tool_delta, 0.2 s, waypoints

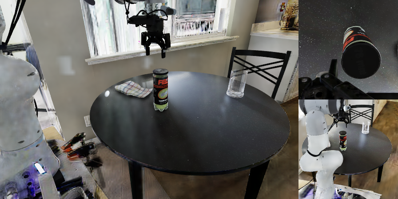R 23 199 814, 0 100 0, -76 0 66, 88. Camera 490, -2 46 89, 100 4 0

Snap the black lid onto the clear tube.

R503499498500500500500
